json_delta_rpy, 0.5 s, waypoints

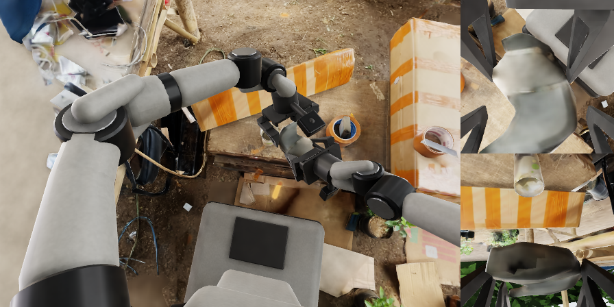R 355 -58 270, 50 53 -68, -66 74 9, 76. L 385 -26 292, -44 -28 -85, -67 74 9, 89. Camera 162 28 919, 23 14 -96, 19 -98 -10

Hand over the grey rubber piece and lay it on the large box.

{"right": {"position": {"x": -1.1, "y": 2.2, "z": 1.9}, "rotation": {"roll": 0.3, "pitch": 0.4, "yaw": -0.8}, "grip": 0.39}, "left": {"position": {"x": 2.1, "y": 2.9, "z": 26.2}, "rotation": {"roll": -0.1, "pitch": 0.2, "yaw": 0.7}, "grip": 1.00}}
